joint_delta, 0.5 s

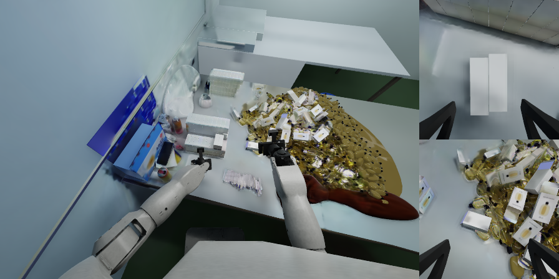R joints 6 -9 1 96 1 -39 -1, 594 -283 266, 78 -9 -62, 2 -99 17, 89. L joints 12 22 -46 -77 71 32 -48, 524 106 100, 39 3 -92, 8 -100 0, 76. Torso joints -30. Base. Camera 161 61 999, 53 -1 -85, 0 -100 1

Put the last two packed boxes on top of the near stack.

L530453486644445459591501
